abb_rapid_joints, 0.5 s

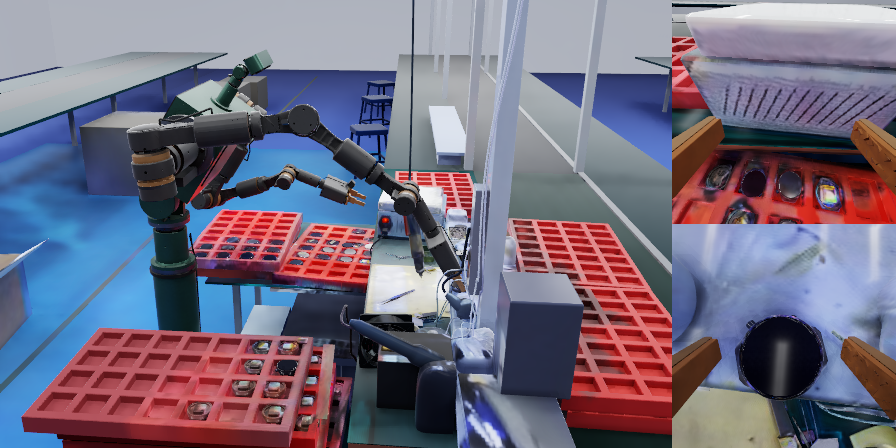R joints 40 99 77 43 26 25 -15, 724 -240 103, 50 5 -87, 9 -100 0, 66. L joints -92 -90 111 -142 30 44 -19, 427 426 97, 93 0 -36, 0 -100 2, 72. Camera 564 -1775 810, -10 93 -34, 99 10 0
T_ROB_R: MoveAbsJ [40.3,99.0,77.1,42.5,26.0,25.0,-14.8], vmax, fine, tool0;
T_ROB_R: g_MoveTo 65.6;
T_ROB_L: MoveAbsJ [-91.8,-90.3,110.6,-141.7,29.7,43.6,-19.1], vmax, fine, tool0;
T_ROB_L: g_MoveTo 72.0;

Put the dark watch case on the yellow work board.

T_ROB_R: MoveAbsJ [39.3,98.9,77.6,42.4,26.0,24.0,-15.5], vmax, fine, tool0;
T_ROB_R: g_MoveTo 64.6;
